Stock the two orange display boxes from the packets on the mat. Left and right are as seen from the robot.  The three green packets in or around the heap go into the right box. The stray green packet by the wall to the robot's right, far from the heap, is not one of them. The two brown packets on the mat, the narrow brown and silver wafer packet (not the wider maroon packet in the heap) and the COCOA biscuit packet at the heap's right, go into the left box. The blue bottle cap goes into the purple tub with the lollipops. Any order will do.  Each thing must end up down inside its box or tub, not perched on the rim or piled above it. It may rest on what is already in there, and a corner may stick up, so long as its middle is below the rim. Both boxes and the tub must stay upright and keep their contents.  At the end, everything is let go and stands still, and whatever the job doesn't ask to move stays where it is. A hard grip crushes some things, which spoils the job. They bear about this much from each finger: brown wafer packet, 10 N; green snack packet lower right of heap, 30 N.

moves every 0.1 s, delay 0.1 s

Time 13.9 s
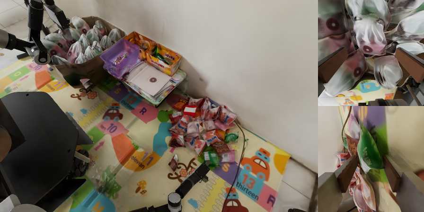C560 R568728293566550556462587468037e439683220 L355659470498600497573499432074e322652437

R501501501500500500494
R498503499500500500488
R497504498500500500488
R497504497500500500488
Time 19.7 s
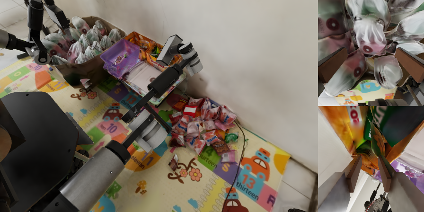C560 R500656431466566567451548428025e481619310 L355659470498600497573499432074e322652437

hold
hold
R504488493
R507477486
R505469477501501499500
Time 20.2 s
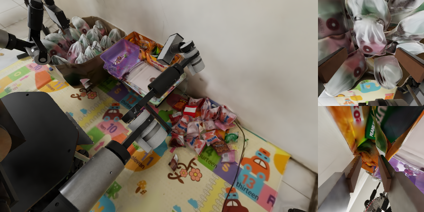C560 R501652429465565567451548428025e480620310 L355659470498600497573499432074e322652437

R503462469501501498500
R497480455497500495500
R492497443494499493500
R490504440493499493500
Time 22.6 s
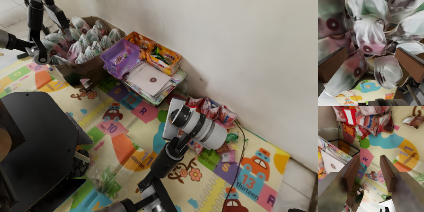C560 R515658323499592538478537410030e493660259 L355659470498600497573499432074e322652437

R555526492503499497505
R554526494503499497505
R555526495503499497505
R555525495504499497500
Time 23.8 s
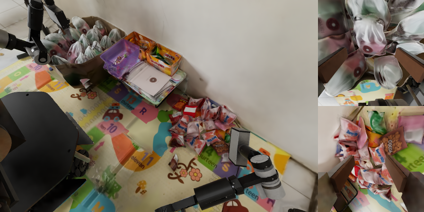C560 R590693317512584553494554416046e509653240 L355659470498600497573499432074e322652437

R544533500503501495500
R534538504502501494500
R520532504501501496500
R510522503500502497500
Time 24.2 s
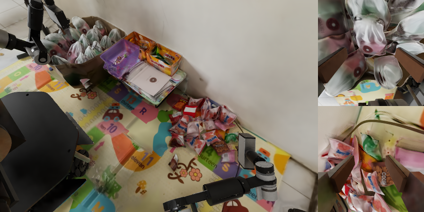C560 R607710318519582555501556417046e515646244 L355659470498600497573499432074e322652437

R507510500501502498500
R505499498
R505497496501503501500
R505497496501503501500
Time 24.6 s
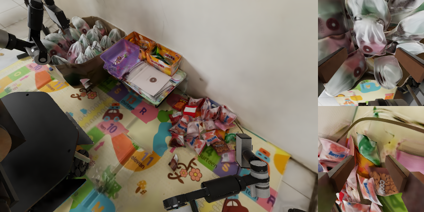C560 R608715320521581554504555416046e515645246 L355659470498600497573499432074e322652437

R506496497502503500500
R506496497502503500500
R503498497
R502499498
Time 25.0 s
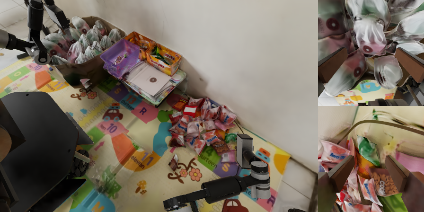C560 R608714319521581555502556417046e515645245 L355659470498600497573499432074e322652437

hold
hold
hold
R501508504503502499500
R503516507507504497500
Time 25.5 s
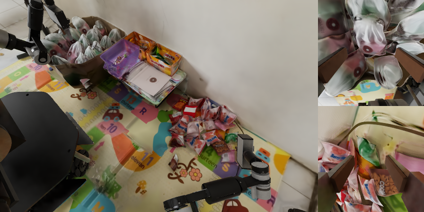C560 R609715319523580556501557418046e514646245 L355659470498600497573499432074e322652437

R501521508509505496500
R501523509510506496500
R500519508508504498500
R500515506506503499500
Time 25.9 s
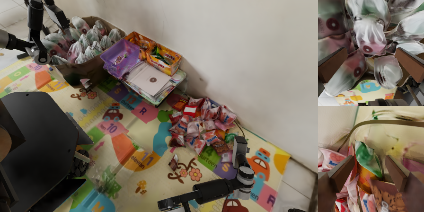C560 R611723323532570564499567426046e510650246 L355659470498600497573499432074e322652437

R503507508503502499500
R504502511
R506499513
R507498513
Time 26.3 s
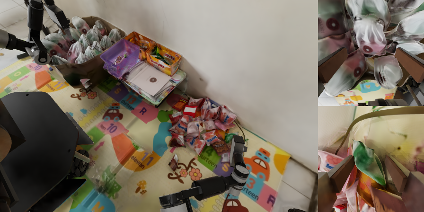C560 R612726327534567566498570429046e512646249 L355659470498600497573499432074e322652437

R507498512
R506498512
R504498506501500500485
R502499499500499500485
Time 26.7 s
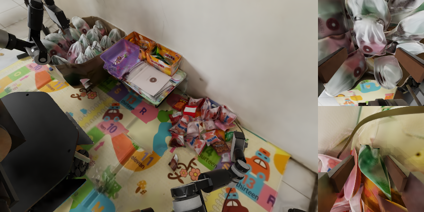C560 R614726331534567566498571429042e520635254 L355659470498600497573499432074e322652437

R500502496499499500476
R500502495500500500479
R500501494500500500479
R500501493500500500484
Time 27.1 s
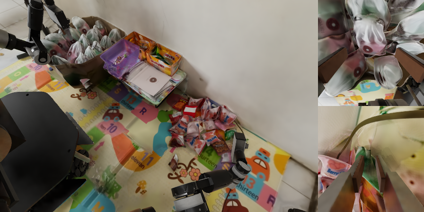C560 R614726330534567566498570429012e520634254 L355659470498600497573499432074e322652437

R500501495500500500494e491516496
R500501497500500500494e492513498
R500494498499500500494
R502485499498500501494
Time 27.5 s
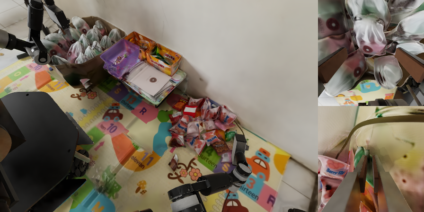C560 R615725328534567566498571429007e518638252 L355659470498600497573499432074e322652437

R502477499492500503494
R503466501488500506494
R504462502486499506495
R505459503485500506495
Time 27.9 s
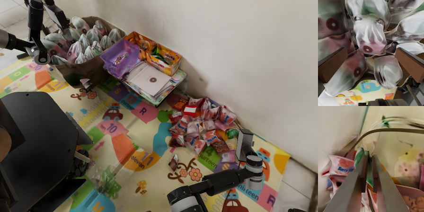C560 R615714328528578556493560420006e519638251 L355659470498600497573499432074e322652437

R504465504488500505496
R503472504491500504496
R502485502495500502497
R502495502
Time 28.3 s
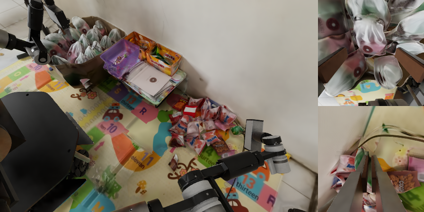C560 R616702329522588542489545411004e525623259 L355659470498600497573499432074e322652437

hold
hold
hold
hold
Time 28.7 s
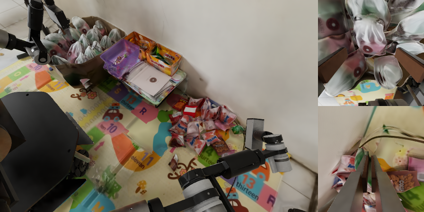C560 R616701329522588541489544411004e525623260 L355659470498600497573499432074e322652437

R496488499500501500498
R491476498501502500498
R484466500501504500498
R477456504501505500498
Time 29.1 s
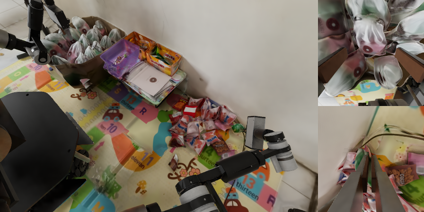C560 R613693330522588542486545412004e523629256 L355659470498600497573499432074e322652437

R472456512502505499497
R468459519502505500497
R465463525502504500497e488510515
R464465529502504499497e486509521
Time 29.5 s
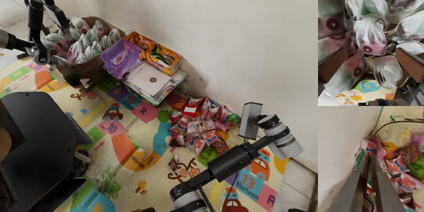C560 R599674336525587542480547414004e519637254 L355659470498600497573499432074e322652437

R462466531502504500497
R463465530502504500497
R463467532502505500497
R462469534502505500497
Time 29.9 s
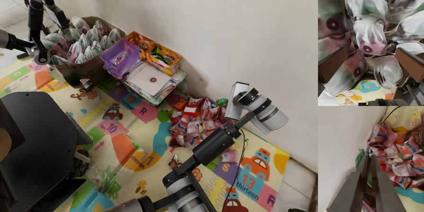C560 R582659349528586542474549417004e514638264 L355659470498600497573499432074e322652437

R461472536502504500497
R461476538502504500497e478496538
R461480540502505500497e474497540
R459484542503505501497
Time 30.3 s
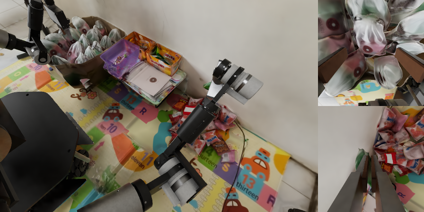C560 R564648365531585542468551420004e506637278 L355659470498600497573499432074e322652437

R460488543503504500498
R461492544502505500498
R461496545502505500498e467493536
R461498546503505500498e463493535
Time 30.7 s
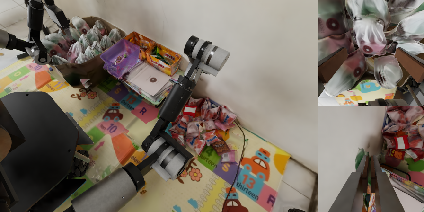C560 R547643384534584543461554425003e495634292 L355659470498600497573499432074e322652437

R460500546503505501498
R461500546502504501498
R461500546502505501499
R461500546503505500499
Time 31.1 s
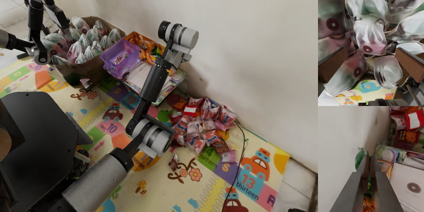C560 R529643405536582543455556431002e481629306 L355659470498600497573499432074e322652437

R466508540501504501499
R471516535499504502499
R485524519497502502500
R491533505496500504500
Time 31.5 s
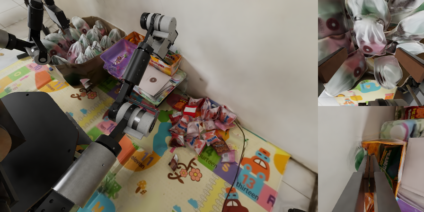C560 R517649421538583541450556434001e468621315 L355659470498600497573499432074e322652437

R500528501
R500524500
R502512501499500500524
R503501502499500500524
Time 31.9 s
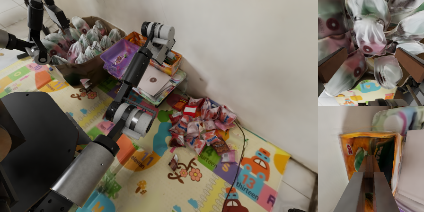C560 R515659422536585539449553433008e465622316 L355659470498600497573499432074e322652437

R504497502500500500509
R503498502
hold
hold
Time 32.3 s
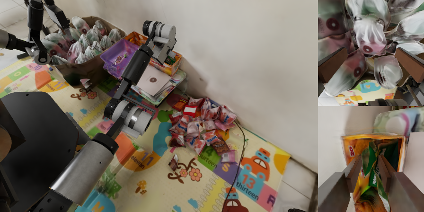C560 R517659423537585539449553432025e465620317 L355659470498600497573499432074e322652437

hold
hold
hold
hold
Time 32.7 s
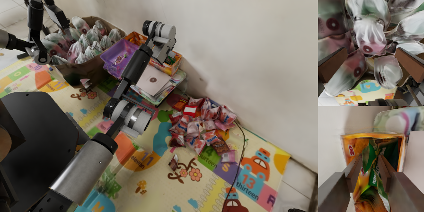C560 R517659423536585539449553432025e464620317 L355659470498600497573499432074e322652437

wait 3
R497487496
R493474493
R498465485501499499500
R505458478501497498500
R520478464496495498500e521513488
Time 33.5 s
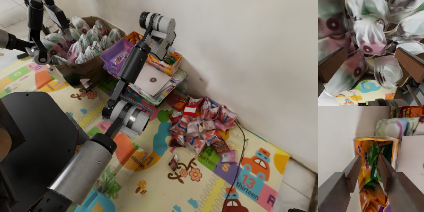C560 R516646417536584539450553432025e464621316 L355659470498600497573499432074e322652437

R532497451493493498500e531519481
R537504448492492498500
R536507448492493499500
R536509449492493498500
